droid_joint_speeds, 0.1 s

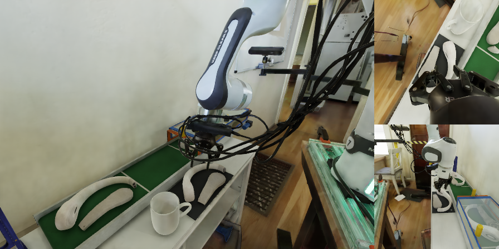R joints -19 30 21 -140 32 169 46, 470 47 99, 5 27 -96, 97 21 11, 53. Camera 318 571 514, 33 -85 -42, -93 -36 0

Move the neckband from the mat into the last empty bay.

[1.41, -0.01, -1.07, 0.32, -0.95, -0.35, 1.02, 0.39]
